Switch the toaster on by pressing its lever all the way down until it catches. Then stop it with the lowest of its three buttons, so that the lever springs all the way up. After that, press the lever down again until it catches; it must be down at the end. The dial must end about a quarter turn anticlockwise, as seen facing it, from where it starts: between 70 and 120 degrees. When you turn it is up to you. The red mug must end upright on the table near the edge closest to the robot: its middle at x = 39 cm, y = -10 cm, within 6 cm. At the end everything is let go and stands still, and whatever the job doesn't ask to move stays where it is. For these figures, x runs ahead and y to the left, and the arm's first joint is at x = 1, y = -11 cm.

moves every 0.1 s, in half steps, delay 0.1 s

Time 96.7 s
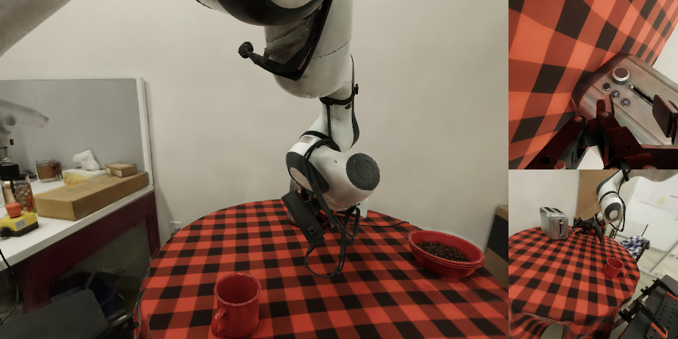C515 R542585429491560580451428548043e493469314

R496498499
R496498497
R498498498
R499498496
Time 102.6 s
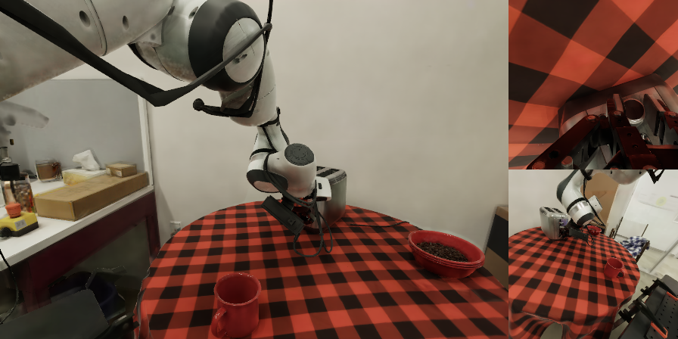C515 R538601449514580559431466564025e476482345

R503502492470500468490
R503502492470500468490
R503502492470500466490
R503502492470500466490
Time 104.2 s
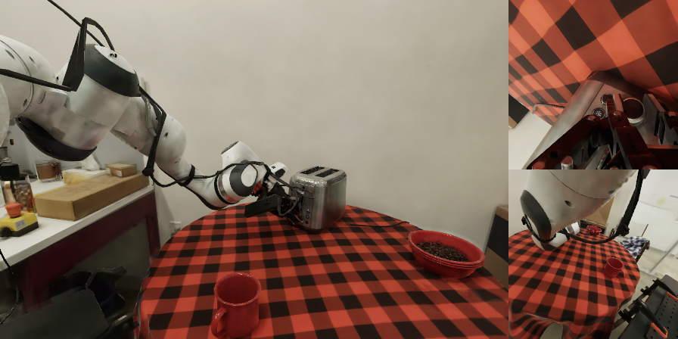C515 R539601447565575512433550555025e423505366

R513502496472498466490
R513502496476498471490e491548495
R513502496479498475490e499534496
R513502496484500482490
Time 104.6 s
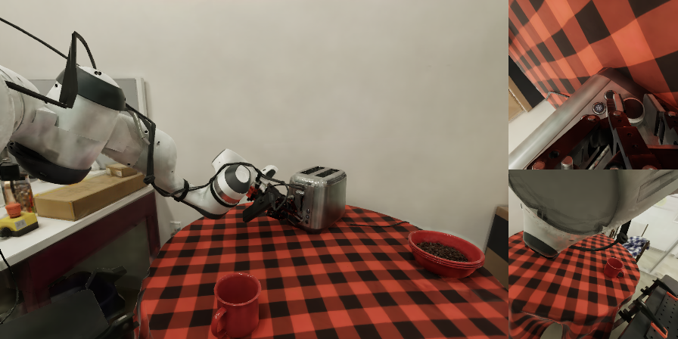C515 R539601447576565505441566546025e418514365

R513502496488500486490
R513502496491502489490
R513502496493502491490e510508499
R513502496495502493490e512506500
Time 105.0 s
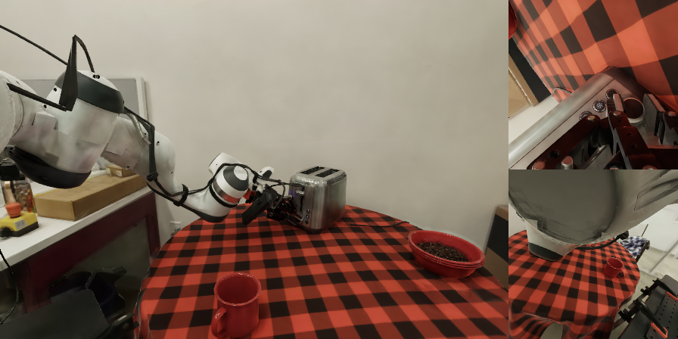C515 R539601447579561502444571543025e418515365

R513502496497502496490
R513502496
R513504496
R513502496
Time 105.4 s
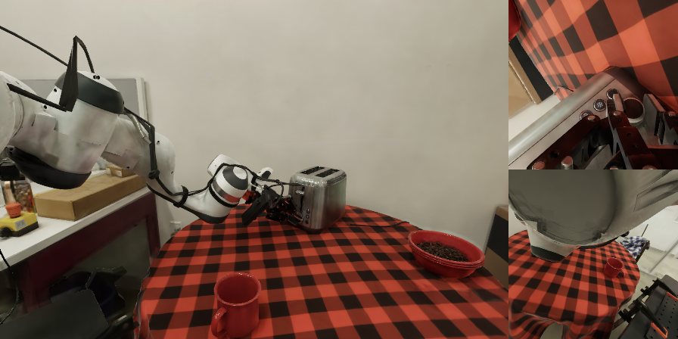C515 R539601447580560502445572542025e418515364

R513502496
R512504498
R512504498
R512504498
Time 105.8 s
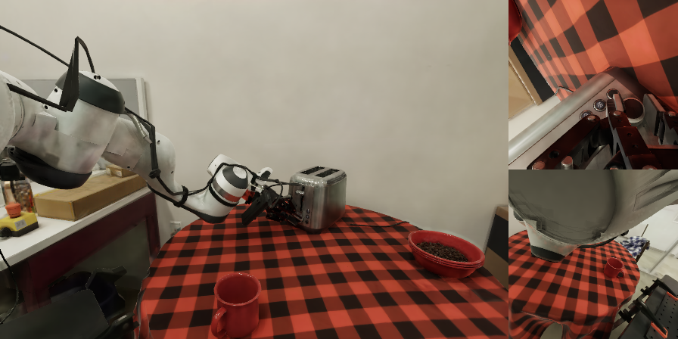C515 R539601447580560501446573542025e418515365

R512502498
R512504498
R512504498500500500523
R512504498500500500523
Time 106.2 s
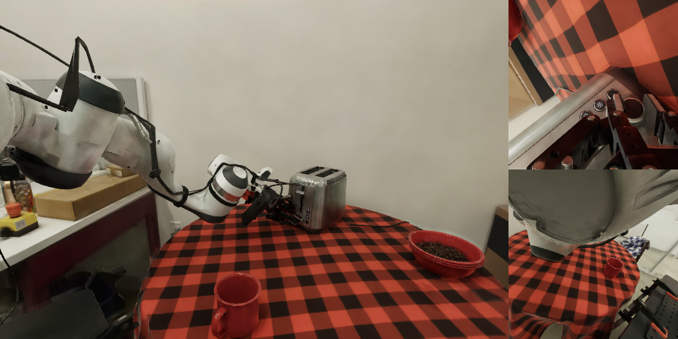C515 R539601447580560501446573542025e418515365

R512502498500500500523
R506506499498498500516
R497508504498496502508
R489510509
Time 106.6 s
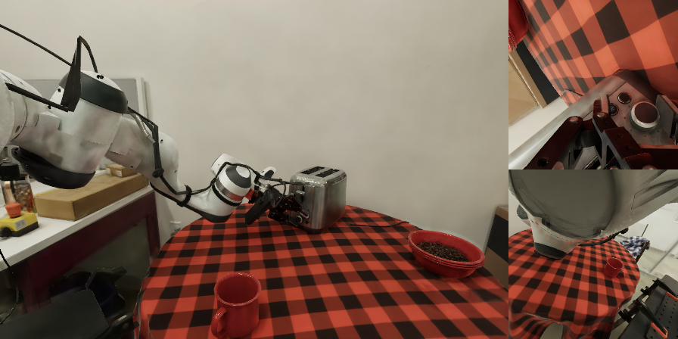C515 R542600446581559499447573543048e420515365

R487510508
R487510508
R487510508
R487510508
R487510508
R489508509
R491506505
R496502503
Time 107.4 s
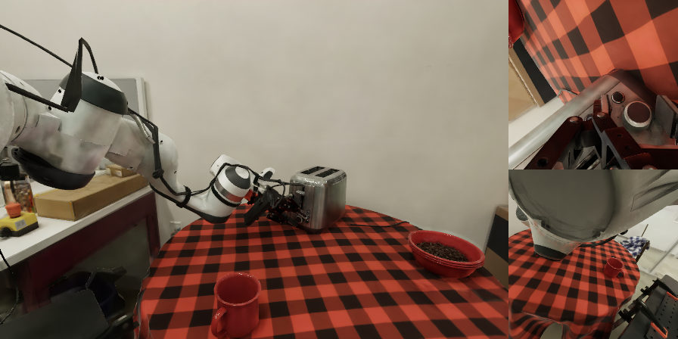C515 R541601446581559500446573542048e419516365

R483498488
R467496472
R461478463507502511500
R456460452511506522500
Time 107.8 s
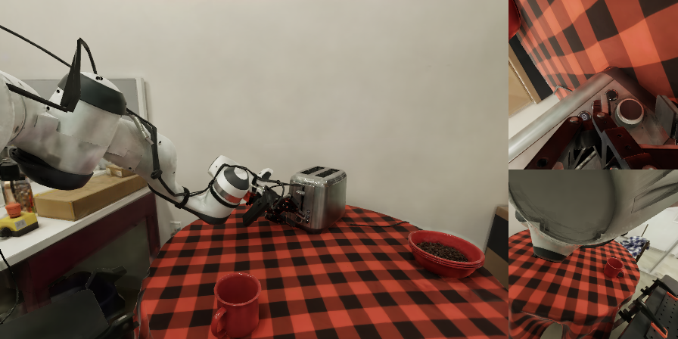C515 R540601447580559502445573541048e419516364

R464440449516512534500e489348505
R472426452520514545500e518318500
R473422458521516553500
R475422462521514555500
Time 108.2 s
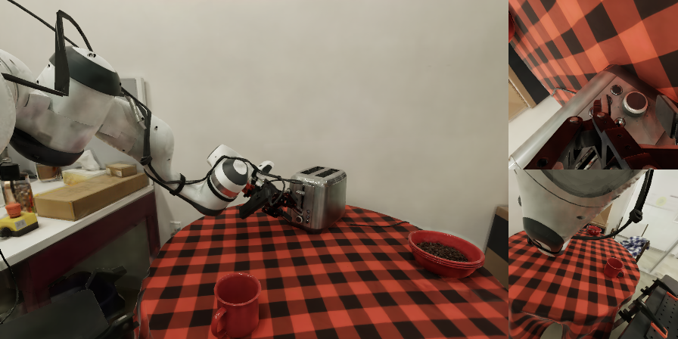C515 R537595445574567506439563548048e418503365

R470424466523512557500
R464430467525512558500
R460436467525510558500
R456440466523510557500
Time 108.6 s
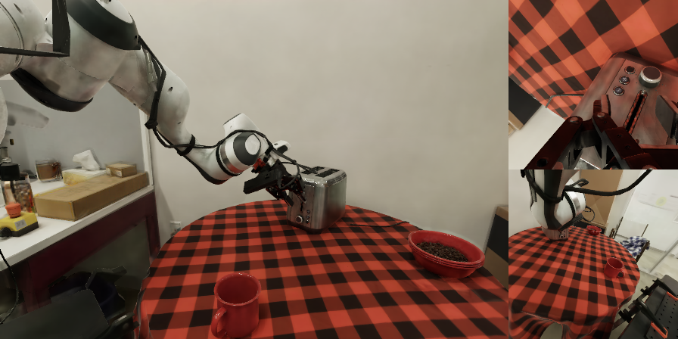C515 R538582445558581512430542558048e428481362

R454442466523510557500
R452444467521510557500
R462460481518508551500
R471478492513506542500
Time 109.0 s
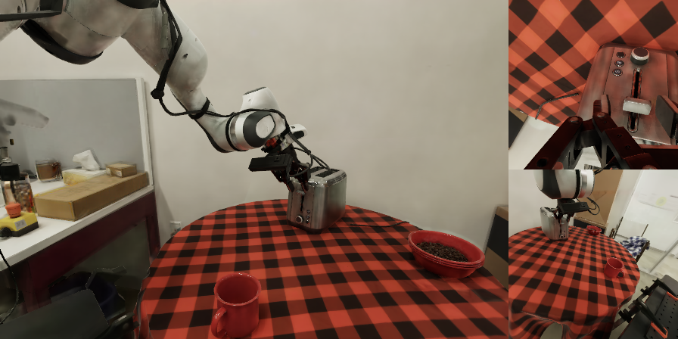C515 R538571444539590521426518565048e439466356

R476496501508504533500
R481510508505502525500
R479518507501502520500
R481524506500502516500
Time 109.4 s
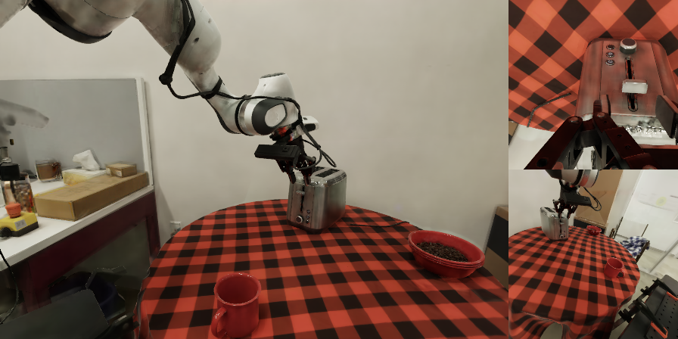C515 R538566445529592526425505566048e445461351

R483526506498502514500
R487530506498502512500
R491534509496502512500e519520507
R493536509497502510500
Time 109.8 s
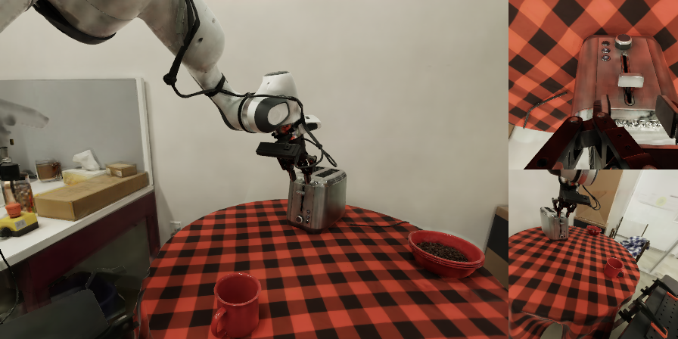C515 R539566447527593527425502567048e447462351

R494534503497502510500
R492532497495502507500
R487530492493502507500
R483528492493502507500
